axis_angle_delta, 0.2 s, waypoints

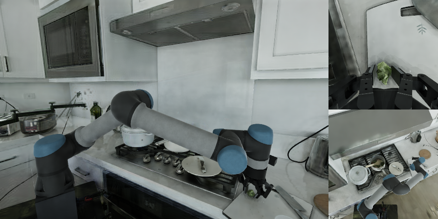R 673 -542 28, 21 14 -97, 10 -99 -12, 31. Camera 53 -831 475, 55 82 -17, 83 -56 -1

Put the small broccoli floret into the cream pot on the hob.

position: -0.1 0.0 0.5; rotation: 0.92 -0.40 0.02 0.3; gripper: 2.2
